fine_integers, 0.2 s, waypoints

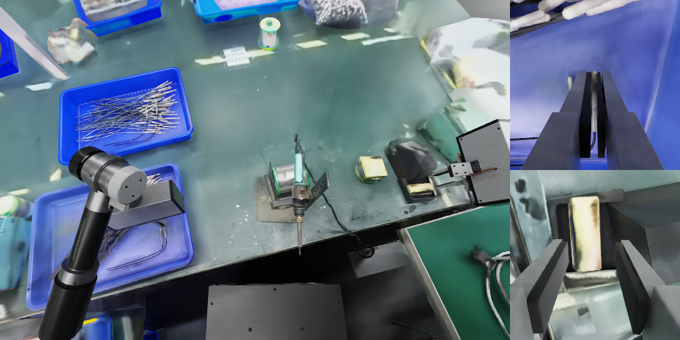R 455 -376 92, 10 17 -98, 99 3 10, 25. L 369 308 31, -11 -2 -99, 25 -97 -1, 2. Camera 257 79 638, 39 -1 -92, -1 -100 0
45494,-37580,9229,-21400,-22152,-2918,2450,36899,30759,3067,31033,4020,-1723,204

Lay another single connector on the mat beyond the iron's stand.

45409,-37437,9053,-21360,-22160,-2854,2407,38183,29848,6202,31052,4186,-1200,0
